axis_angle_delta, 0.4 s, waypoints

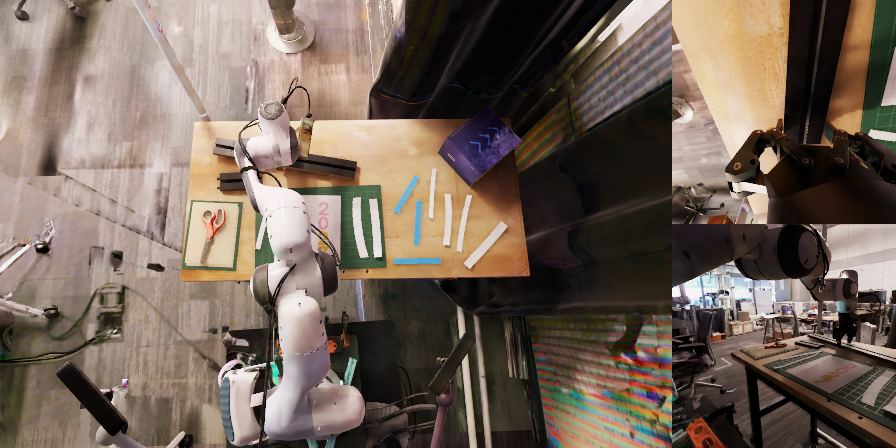R 789 109 16, -2 2 -100, -98 17 2, 65. Camera 225 -60 1308, 24 -1 -97, -3 -100 0

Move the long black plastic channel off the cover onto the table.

position: 0.0 -0.4 -0.8; rotation: -0.73 -0.65 0.18 1.5; gripper: 2.5
